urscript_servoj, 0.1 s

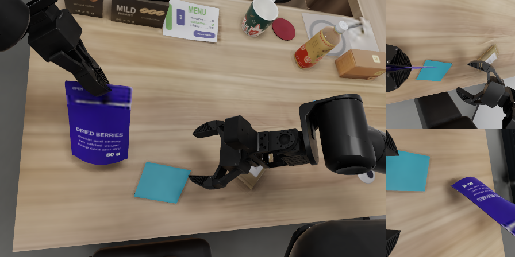R joints -58 -51 63 -139 -77 64 -3, 298 10 99, 11 64 -76, 98 -20 -2, 94. L joints -75 54 -65 -92 28 45 -103, 410 200 202, -46 -59 -66, -86 12 49, 0. Camera 151 201 724, 31 -30 -90, -9 -95 29
servoj([-1.0090, -0.8943, 1.1021, -2.4301, -1.3388, 1.1133, -0.0520]) # right
rq_move(0) # right
servoj([-1.3150, 0.9460, -1.1303, -1.5996, 0.4820, 0.7848, -1.8019]) # left
rq_move(255) # left

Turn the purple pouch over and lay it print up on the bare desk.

servoj([-1.0385, -0.6992, 1.1689, -2.3639, -1.5018, 1.3292, -0.3360]) # right
servoj([-1.5066, 0.8984, -1.4351, -1.4319, 0.5804, 0.7384, -1.8100]) # left
